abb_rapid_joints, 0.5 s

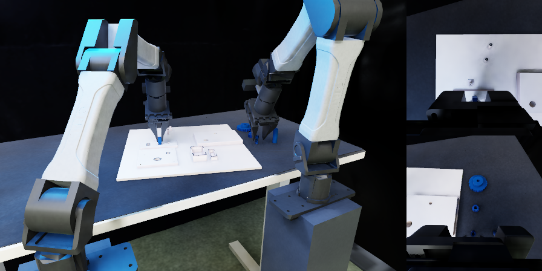R joints -14 83 43 -15 0 0, 304 -324 31, 54 -13 -83, -24 -97 -1, 33. L joints -34 137 120 -54 -6 -16, 427 -25 35, 34 -10 -93, -28 -96 0, 10. Camera -364 195 344, 85 -40 -35, -43 -90 -1
T_ROB_R: MoveAbsJ [-14.1,83.4,42.6,-15.4,-0.2,0.3], vmax, fine, tool0;
T_ROB_R: g_MoveTo 32.6;
T_ROB_L: MoveAbsJ [-33.8,136.7,120.4,-53.7,-6.1,-16.0], vmax, fine, tool0;
T_ROB_L: g_MoveTo 9.7;

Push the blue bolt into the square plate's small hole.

T_ROB_R: MoveAbsJ [-14.1,85.0,42.6,-12.8,-0.1,0.3], vmax, fine, tool0;
T_ROB_R: g_MoveTo 32.2;
T_ROB_L: MoveAbsJ [-33.8,136.7,120.9,-54.0,-6.0,-16.1], vmax, fine, tool0;
T_ROB_L: g_MoveTo 0.0;
